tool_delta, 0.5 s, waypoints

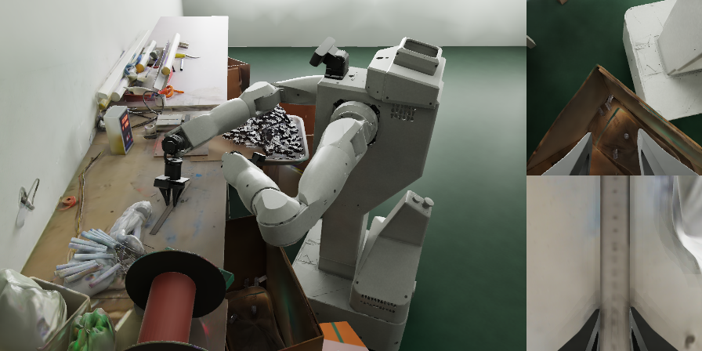R -326 1006 1300, -9 92 -37, -97 1 25, 23. L -31 1002 1385, 31 82 48, 82 2 -57, 36. Camera 1021, 0 56 83, 100 0 0

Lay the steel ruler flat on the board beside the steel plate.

R454504412502499493489 L500500500500500500501
